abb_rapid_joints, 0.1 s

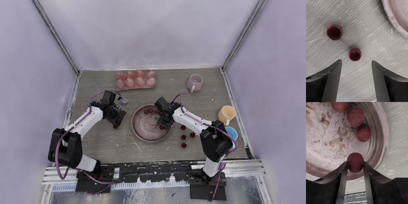R joints 40 104 74 -47 7 67, 275 -58 71, 24 5 -97, -45 -88 -15, 30. L joints -13 87 57 -41 9 20, 287 229 81, 27 -21 -94, -55 -83 2, 55. Camera -105 -13 1002, 50 2 -86, 5 -100 0
T_ROB_R: MoveAbsJ [39.8,104.3,74.0,-47.1,7.4,67.5], vmax, fine, tool0;
T_ROB_R: g_MoveTo 29.7;
T_ROB_L: MoveAbsJ [-13.0,87.3,56.9,-40.9,8.6,19.6], vmax, fine, tool0;
T_ROB_L: g_MoveTo 55.1;

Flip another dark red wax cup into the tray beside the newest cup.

T_ROB_R: MoveAbsJ [41.0,106.2,75.6,-51.1,12.2,70.8], vmax, fine, tool0;
T_ROB_R: g_MoveTo 23.4;
T_ROB_L: MoveAbsJ [-13.4,90.7,59.4,-45.7,5.7,17.5], vmax, fine, tool0;
T_ROB_L: g_MoveTo 54.6;
